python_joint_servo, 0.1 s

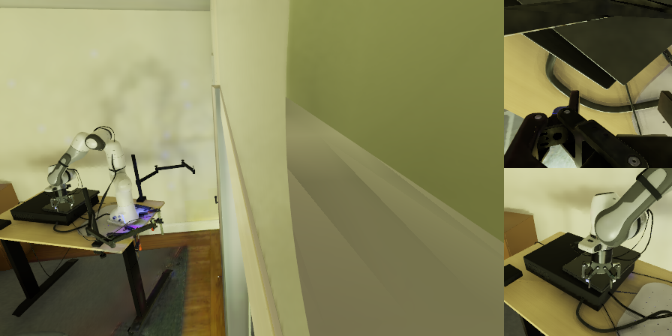R joints 48 0 143 -145 16 141 -128, 427 111 42, -9 17 -98, -81 -59 -3, 75. Camera -1207 1595 1154, 14 -90 -41, -99 -15 0
arm.servo_j([0.837, -0.007, 2.495, -2.536, 0.282, 2.459, -2.232])
arm.gripper.move(0.075)

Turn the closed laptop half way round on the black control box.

arm.servo_j([0.839, -0.098, 2.504, -2.528, 0.375, 2.514, -2.318])
